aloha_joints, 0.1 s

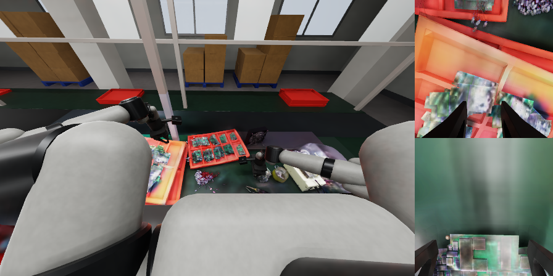R joints -24 56 -56 -109 -21 44 -55, 411 -228 33, -1 0 -100, 100 -9 -1, 76. L joints -23 76 -22 -133 2 49 -72, 458 257 250, 5 -19 -98, -96 -27 0, 29. Torso joints 660. Base. Camera 63 61 669, 70 -1 -72, 0 -100 1
[-0.404, 1.331, -0.383, -2.314, 0.034, 0.864, -1.255, 0.32, -0.426, 0.972, -0.985, -1.895, -0.373, 0.764, -0.956, 0.85, 0.660, 0.000, 0.000, 0.000]

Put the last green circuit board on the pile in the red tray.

[-0.404, 1.331, -0.383, -2.314, 0.034, 0.864, -1.255, 0.33, -0.425, 0.968, -0.984, -1.887, -0.382, 0.751, -0.955, 0.85, 0.660, 0.000, 0.000, 0.000]
